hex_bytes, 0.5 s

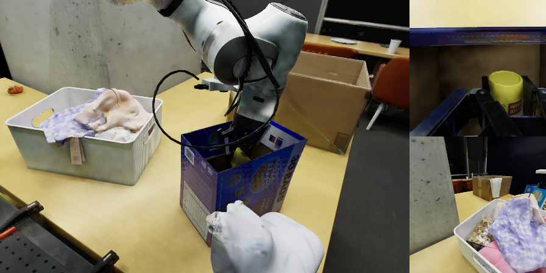R 98 390 547, -13 98 16, 85 3 52, 42. Camera 558, 3 53 85, 100 -5 0

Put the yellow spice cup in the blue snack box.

782800A64800800800FA4
